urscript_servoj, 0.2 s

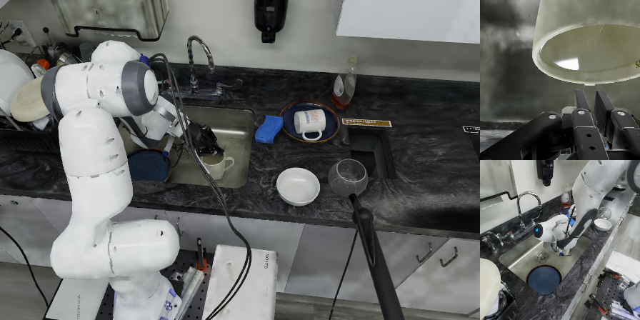R joints 15 28 -10 -123 -57 122 142, 521 -112 -10, -5 -77 -64, 100 -6 -1, 13. Camera -263 -297 944, 62 9 -78, 14 -99 0
servoj([0.2692, 0.4902, -0.1725, -2.1385, -0.9879, 2.1370, 2.4713])
rq_move(217)

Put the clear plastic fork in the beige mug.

rq_move(174)
